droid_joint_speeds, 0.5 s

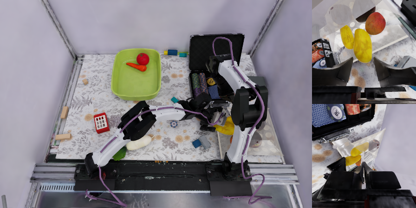R joints 9 113 95 -82 34 14, 315 -343 143, -4 -57 -82, -2 -82 57, 2. L joints -61 142 108 -4 37 42, 234 -278 42, -22 -84 -50, -89 39 -25, 73. Camera -182 6 950, 51 2 -86, 1 -100 -2

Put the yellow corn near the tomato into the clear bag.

[0.00, 0.00, 0.00, 0.00, 0.00, 0.00, 1.00, 0.04, 0.05, -0.13, 0.43, 0.12, -0.36, 0.19]
